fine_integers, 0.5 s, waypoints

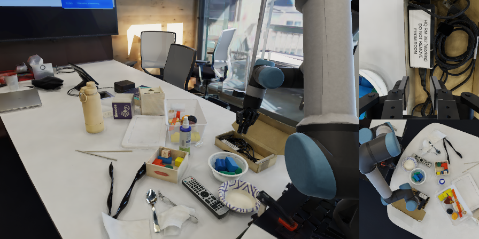R 501 -267 127, 2 25 -97, -14 -96 -25, 25. Camera 34 550 618, 65 -61 -45, -67 -74 3
50063,-26727,12699,-28797,2132,-33,2511

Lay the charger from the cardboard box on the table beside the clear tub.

48099,-24556,3195,-28691,2232,-191,2533
